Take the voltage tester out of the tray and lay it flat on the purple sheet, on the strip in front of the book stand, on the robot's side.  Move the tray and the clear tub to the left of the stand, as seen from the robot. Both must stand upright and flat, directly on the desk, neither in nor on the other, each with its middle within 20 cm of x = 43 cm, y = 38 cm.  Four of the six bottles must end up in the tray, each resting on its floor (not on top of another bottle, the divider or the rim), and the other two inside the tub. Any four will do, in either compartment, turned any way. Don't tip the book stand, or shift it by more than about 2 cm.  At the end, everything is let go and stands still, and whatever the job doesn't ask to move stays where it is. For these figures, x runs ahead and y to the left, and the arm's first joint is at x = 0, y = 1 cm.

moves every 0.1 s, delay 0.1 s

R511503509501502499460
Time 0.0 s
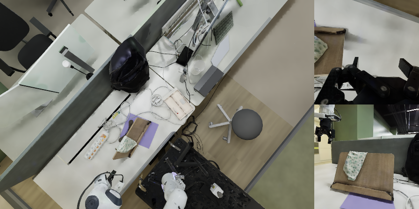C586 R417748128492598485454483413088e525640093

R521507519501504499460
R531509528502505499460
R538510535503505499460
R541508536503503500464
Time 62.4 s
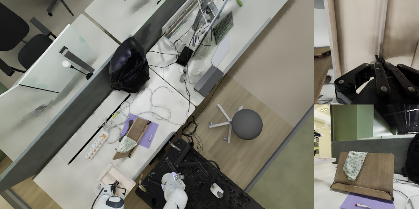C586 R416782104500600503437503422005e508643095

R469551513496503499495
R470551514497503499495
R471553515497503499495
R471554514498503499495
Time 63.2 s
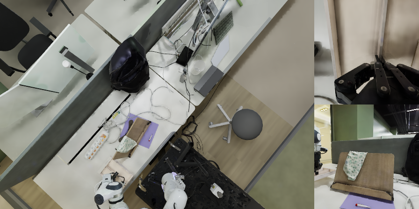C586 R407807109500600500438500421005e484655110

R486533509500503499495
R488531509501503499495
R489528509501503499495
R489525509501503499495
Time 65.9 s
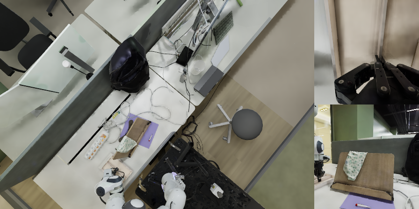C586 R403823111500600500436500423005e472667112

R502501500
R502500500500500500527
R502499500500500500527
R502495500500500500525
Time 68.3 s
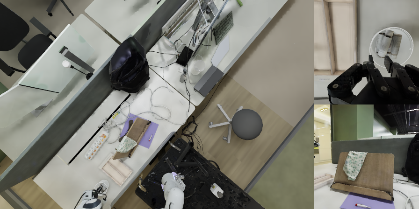C586 R378796084502600500436501423032e473663100

R477494486
R479493487
R481493489
R483493491
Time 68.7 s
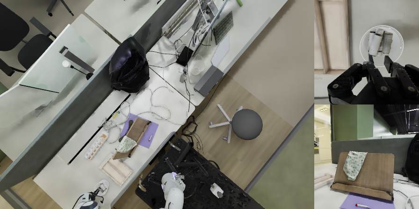C586 R372795079502600499436501423032e470666099

R485494492
R486494493
R486494493
R487493494
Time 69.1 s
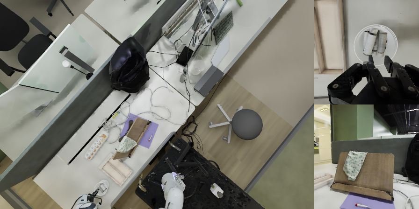C586 R370795076502600499436501423032e468668098

R489493496
R491494499
R492494500
R493494501
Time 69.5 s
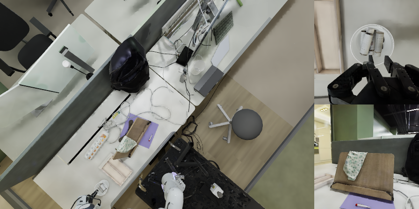C586 R368795075502600499436501423032e467669098

R495495501
R497496500
R499498500
hold
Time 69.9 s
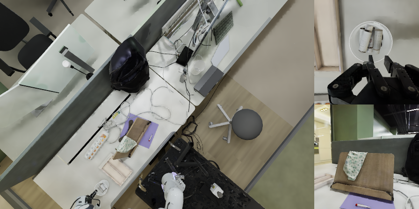C586 R366794075501600500436500423032e467669097

hold
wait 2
R512505500500508500500
R523511500500515500500
R530521500500519500500
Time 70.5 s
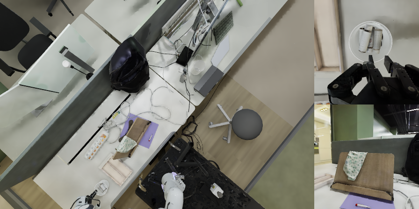C586 R367794075501600500433501425032e467669097

R532526499499518501500
R529525499499516502500
R523517499499512502500
R515514499499508503500
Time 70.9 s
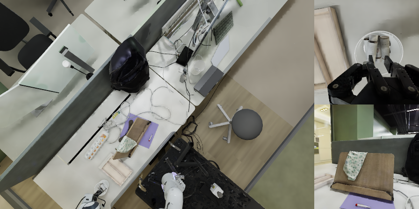C586 R374803075503600501422503438032e467669096

R509511499499504503500
R506510499498502503500
R505510499498501502500
R503509498
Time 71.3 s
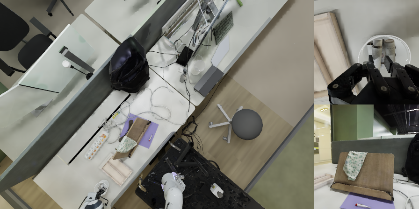C586 R377806075502600501419503441032e467669095

R502510498
R501511497
R500512497498501502500
R500513497
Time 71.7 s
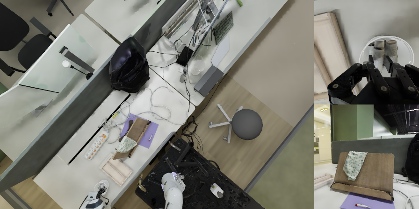C586 R377808075502600501419503441032e467670096

R500510497
R499507498
R498505498
R498503498499501503500
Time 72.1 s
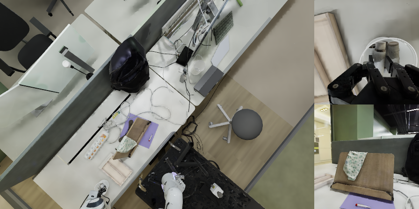C586 R378810075503600501419503441032e466671095

R498503498499501503500
R498503497
R500503498
R502502499
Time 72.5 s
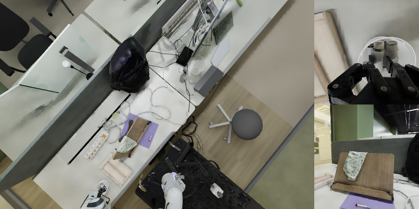C586 R377811075501600501419501442032e466671095

R502501500
hold
hold
R501498500
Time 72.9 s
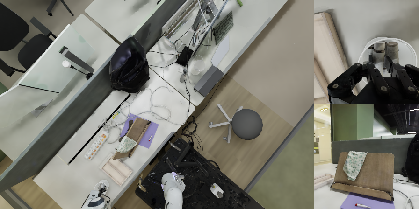C586 R377812075500600500419500442032e466671095

R501498499
R501498500
R501498500
R501498500
R501498500
R501498500500500500468
R501498500500499500468
R501498500500499500472
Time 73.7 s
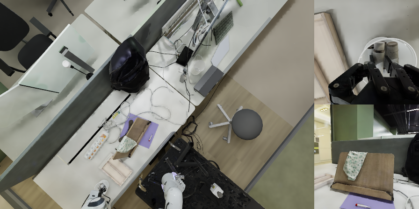C586 R377811075500600500418500442025e466671095

R501498500500499499477
R500488500500499500478
R500478500500499500478
R502466503500496499490
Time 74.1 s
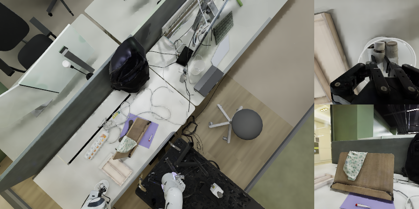C586 R377810075499600500418500442022e466670095

R506458507500494498490
R513466520500493498490
R519477532500493498490
R524492542500493498490
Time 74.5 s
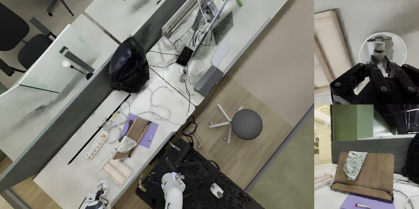C586 R376801076498600500420499440022e470666095

R527501545499492498490
R525505544499492498490
R522505542498492499490
R520505541498493500490
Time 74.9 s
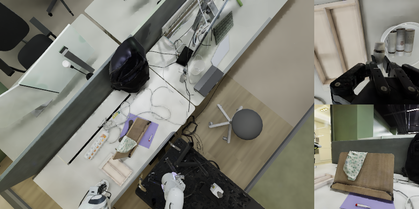C586 R384800091501600501424501435022e475661100

R519504540499493501490
R519504540499492501490
R519503541499492501490
R519503542499492501490
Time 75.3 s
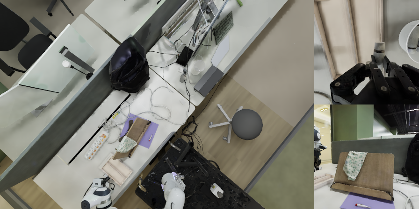C586 R390802104501600501428501431022e478660105

R518503543499492501490
R518507542499492501490
R517511541500492501490
R514521536500493501490
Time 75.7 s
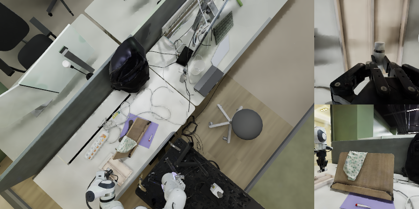C586 R396804117501600500432501427022e480659110

R511526529500494501490
R505526519500495501490
R500528512499496501490
R497528508500496501490
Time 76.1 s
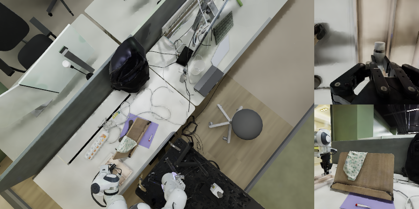C586 R401808125501600500434501425022e480659113

R495527506500496500490
R494525506500497500490
R492522506500497500490
R490516506501497501490
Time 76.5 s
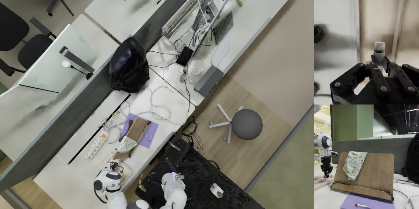C586 R403815126501600499434500425022e477663115

R489514506501497501490
R489514505501497501490
R489515504501497501490
R490517504501497501490
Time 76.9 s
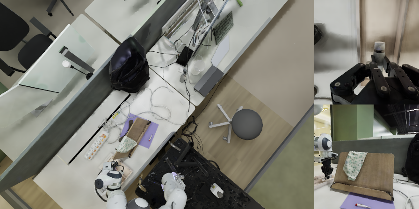C586 R403818127501600499434500425022e476664116

R490516504501497501490
R490514504501497500490
R489510504501497500490
R489508504501497500490
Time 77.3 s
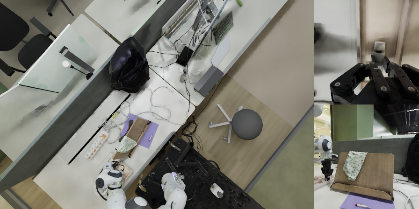C586 R403820127501600499434500425022e475666116

R489507504501497500490
R490507504501497500490
R492507503
R495506502
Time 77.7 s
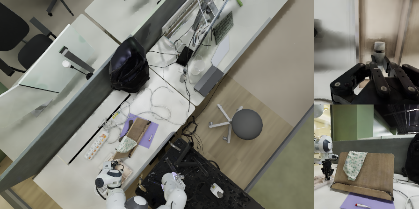C586 R401821127500600499436500424022e474667116

R498503501
hold
hold
hold
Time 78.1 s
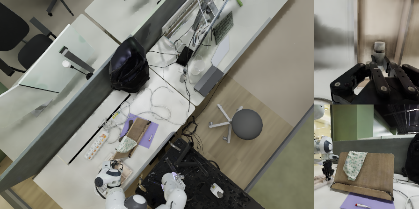C586 R400822128500600500436500423022e473668117

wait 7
R502499500500500500514
R502499500500500500510
R501498500500500500510
R501497500
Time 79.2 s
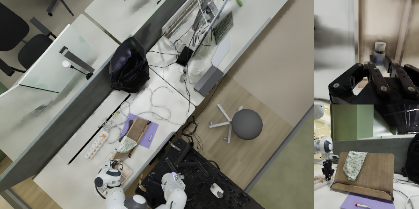C586 R400822128501600500436500423030e472668117

R500495500
R500492500
R500479500
R500466500
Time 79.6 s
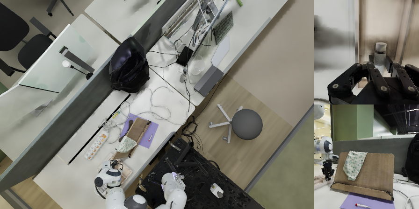C586 R400822128501600500436500423032e473668117

R498453497
R498445494
R496444485
R495447479
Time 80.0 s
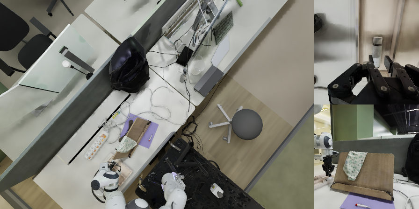C586 R399814128501600501437502423032e476664115

R490457470
R487466464
R482477460
R478484457
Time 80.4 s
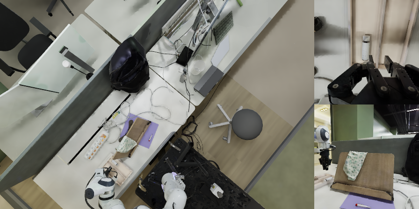C586 R395801121501600501438501422032e481658110

R474489456499503501500
R472491456499503501500
R470493457498503501500
R469495458498503500500
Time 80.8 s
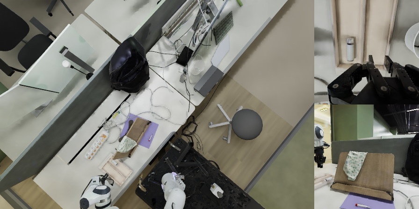C586 R389797108501600502438502421032e480658106

R468497459498503500500
R467497459498503500500
R466498458498503501500
R466498457499503501500
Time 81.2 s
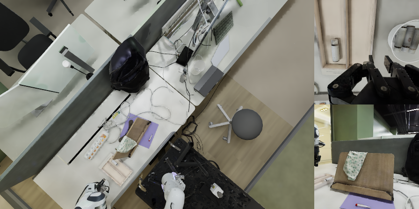C586 R382795097501600501438501422032e477660102

R468498460499503501500
R471498464
R474498471
R480499482
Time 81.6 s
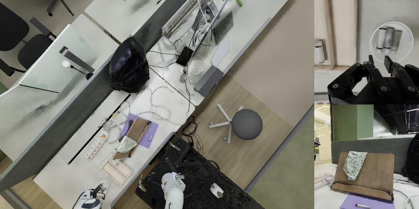C586 R374794085500600501438501422032e473663099

R482500486
R484500488
R485500487
R486500487
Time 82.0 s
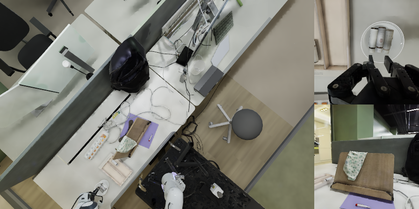C586 R371794081500600500437501422032e471665097

R487499487
R488499488
R488499489
R489499489
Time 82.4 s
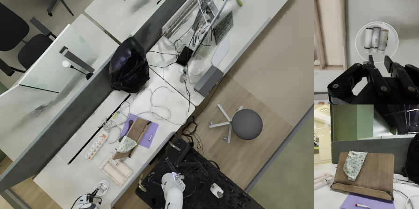C586 R369794078500600500437501422032e469667096

R490500492
R492500494
R493500496
R494500497
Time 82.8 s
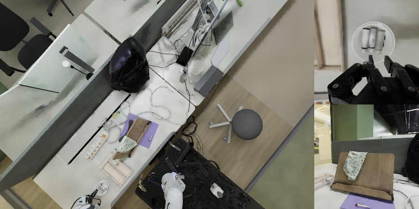C586 R368793076500600500437501422032e469668095

R494500497
R495500497
R496500497
R497500497
